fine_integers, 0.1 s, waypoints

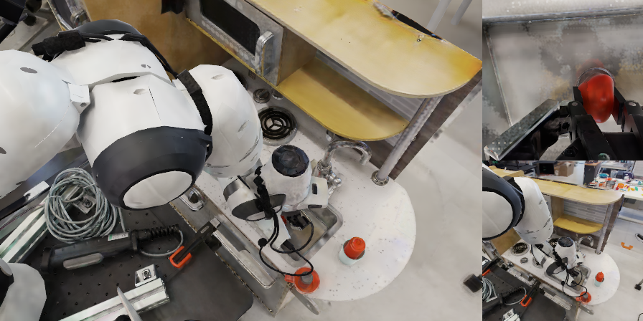R 571 -150 -44, 8 1 -100, 0 100 1, 32. Camera 242 -355 897, 33 38 -87, 76 -65 0
57146,-14964,-4417,34,30595,133,3188

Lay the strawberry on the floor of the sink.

57664,-15712,-4456,-270,30574,57,3
